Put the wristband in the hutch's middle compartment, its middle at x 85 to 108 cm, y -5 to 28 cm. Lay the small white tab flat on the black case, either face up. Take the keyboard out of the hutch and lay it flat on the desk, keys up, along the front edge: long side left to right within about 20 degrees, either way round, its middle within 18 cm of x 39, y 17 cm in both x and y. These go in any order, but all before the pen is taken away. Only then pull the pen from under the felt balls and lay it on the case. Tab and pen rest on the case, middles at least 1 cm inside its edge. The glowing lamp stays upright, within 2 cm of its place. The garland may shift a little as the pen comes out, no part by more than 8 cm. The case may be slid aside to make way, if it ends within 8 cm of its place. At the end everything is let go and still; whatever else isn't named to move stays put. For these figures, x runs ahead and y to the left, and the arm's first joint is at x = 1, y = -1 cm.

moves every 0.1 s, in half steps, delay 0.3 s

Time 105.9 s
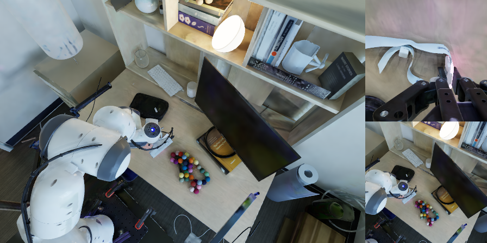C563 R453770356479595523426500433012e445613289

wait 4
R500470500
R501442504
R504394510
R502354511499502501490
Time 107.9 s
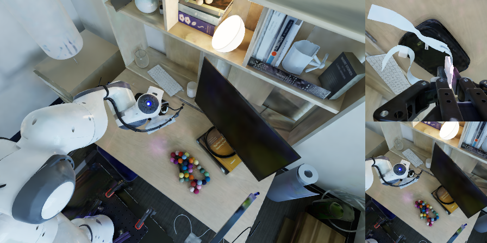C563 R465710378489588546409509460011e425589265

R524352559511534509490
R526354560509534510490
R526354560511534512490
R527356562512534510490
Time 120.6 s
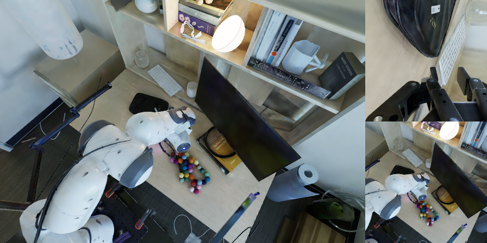C563 R484752400475545586487411543032e459628291

R500496497
R500496497
R499496499
R499496499
R496496498
R497496497
R493514501
R489532502
R479556506
R471576510
R461568520
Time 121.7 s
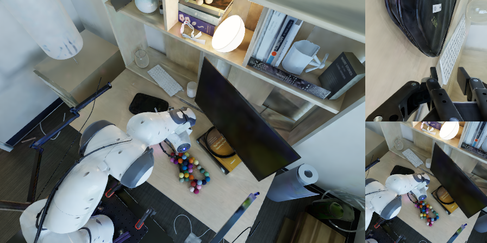C563 R484754400475545586488411543032e460630291

R456552527
R455530531
R456514529
R459508527
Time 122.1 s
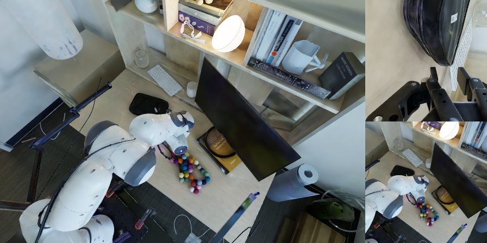C563 R479762400474544586488410543032e460633293

R457510524
R454512521
R451512521
R480510508
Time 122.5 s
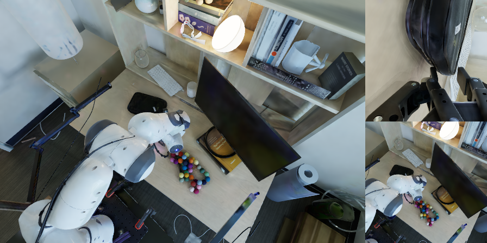C563 R473762404474543587489410541032e458635295

R509508495
R537504507496498498500
R553500525496494498500
R556498552494492500500
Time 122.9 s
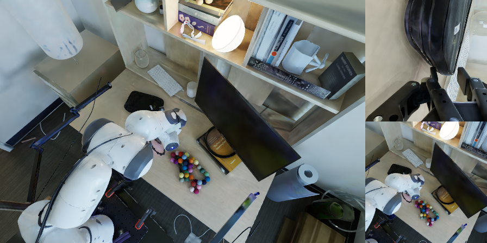C563 R469762406474543587488410541032e457635296

R552502571494490500500
R533512559493492501500
R527520559493492501500
R525526556492492500500
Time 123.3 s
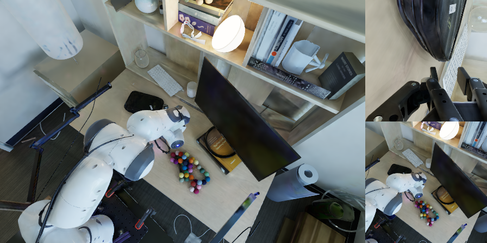C563 R478758412472542586486409539032e458638297

R525524556492494500500
R519522545492496500500
R517522539492496500500
R514520533492496500500
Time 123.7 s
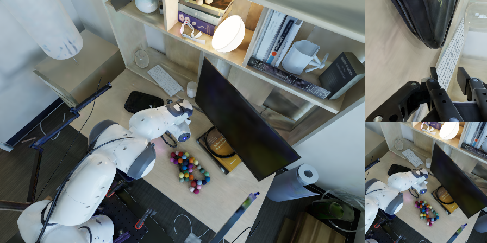C563 R482758418469542585485409539032e458642299

R516520532492496500500
R513518529493496501500
R512518527493496501500
R509518524493496501500
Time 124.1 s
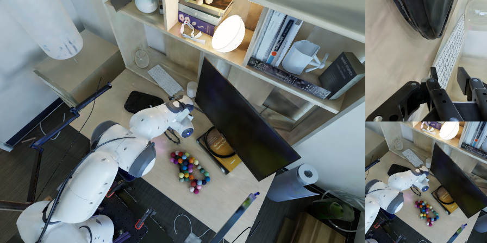C563 R484758423468542585484409539032e457647300

R508516523493496501500
R506516524493496501500
R503516519493496501500
R499516514493496501500
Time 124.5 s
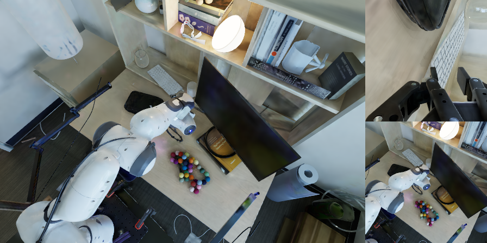C563 R486758426467542584484409539032e457650302

R497516508493496501500
R496516504493496501500
R496514504494498500500
R496514504494498500500
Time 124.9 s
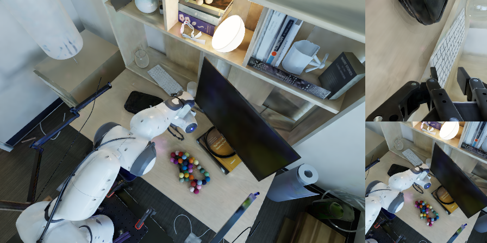C563 R487758428467543584483410539032e457652302

R496512504
R497510503
R499506501
hold
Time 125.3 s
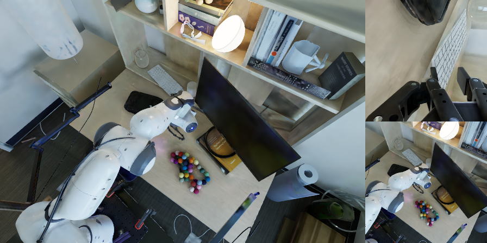C563 R486759428466544583483410541032e456653303

hold
R504498499
hold
hold
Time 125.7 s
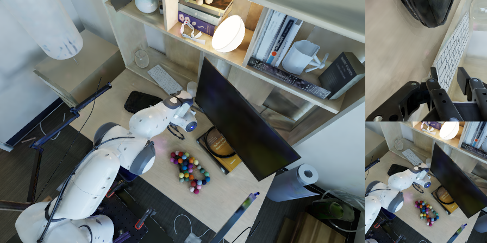C563 R486760429466545583483411541032e455655304

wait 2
R498508507500502500500
R495514515500504500500
R490526528500508500500
R486532538501510501500
R487528536501510501500
R490522539501508501500
R494514538504508502500
R499508534504506502500
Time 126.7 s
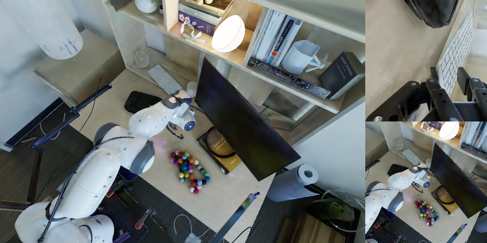C563 R484763431468546583483411543032e454657304

R500506533504506502500
R500506530503506500500
R499506528
R498506524
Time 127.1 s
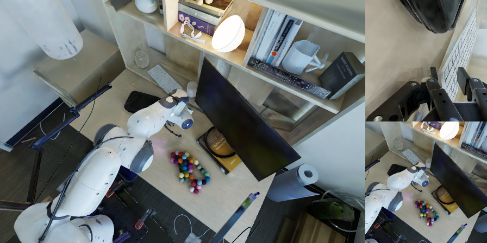C563 R483765435469546583484411543032e452662306

R496506522
R496506522
R498504518
R501504513
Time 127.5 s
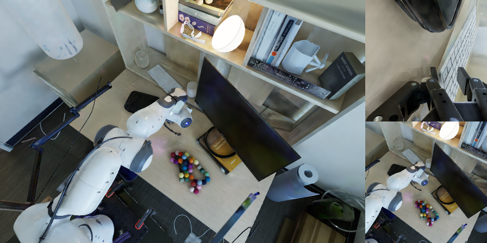C563 R482766438469545584485411543032e451665307

R501504507
R503504506
R501504504
R501504504
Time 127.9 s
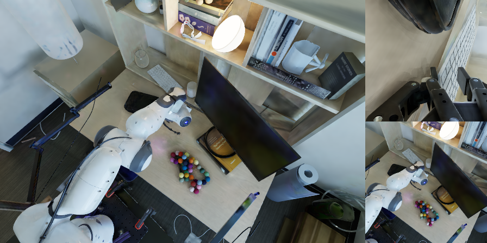C563 R482766440470545584485411542032e450667307

R500504503
R499502501
hold
hold
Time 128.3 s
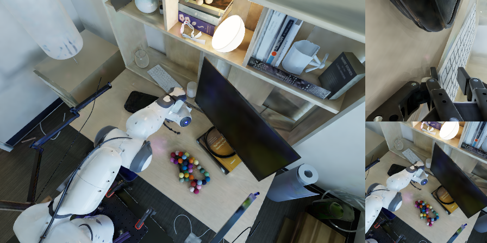C563 R482766440470545584485411542032e450667307

hold
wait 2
R500500500501500501468
R500500500501500501468
R500500500501500501471
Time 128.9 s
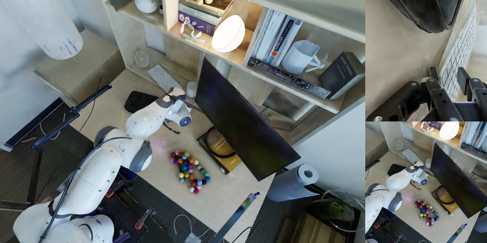C563 R482766440470545584485411542032e450668307

R501498501501500501481
R500498500501500501483
R499502499500500503484
R499502499500500500484
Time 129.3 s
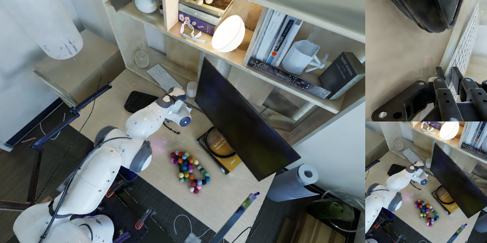C563 R483766440470545584485411542016e450668307

hold
hold
hold
hold
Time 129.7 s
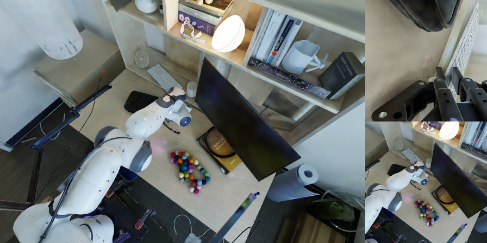C563 R482766440470545584485411542016e450667307

R497484497
R496466496500502500490
R492434491500504500490
R489404485500506500490
R480372475499510499490
R470350462497512497486
R461342443496514496488
R453340426493514495490
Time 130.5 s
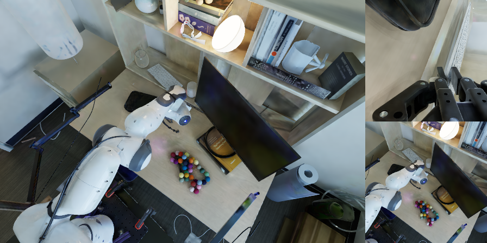C563 R483757442473543586489410541012e450659307

R459386426492508494492
R456398402492504494494
R452396389496500496494
R454400382499498496495
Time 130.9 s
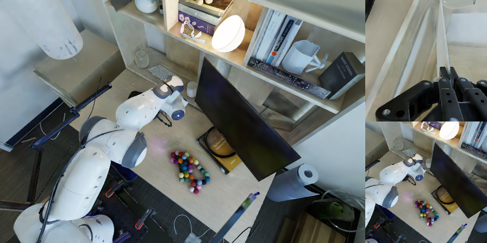C563 R480735438481543588493410543005e448638303

R454402379
R454408379502494496495
R457426406503494497495
R454438406503490497495
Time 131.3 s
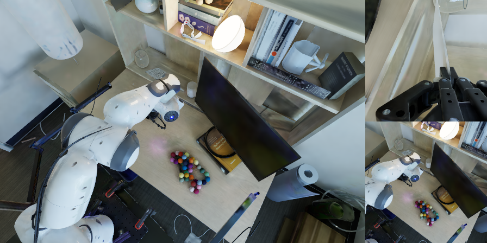C563 R476726426483546587493411545005e446622295

R451444406504488496495
R449446397506486497495
R455448416506488497495
R455452413506486497495
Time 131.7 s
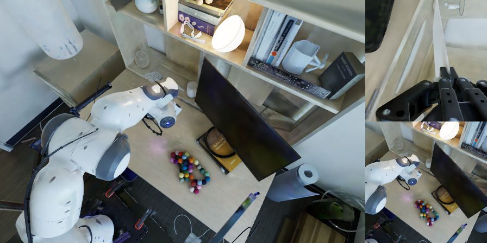C563 R473722415482547586493412547005e444612288

R453456407504484496495
R448460399506482495495
R455462416506484495495
R454462412506482495495
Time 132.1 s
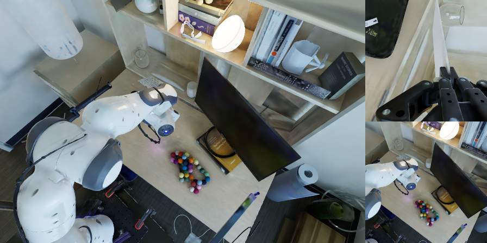C563 R469720403478547586492412546005e442604281

R451464409504480496495
R449464397504478496495
R458464416504482496495
R458464413506482495495
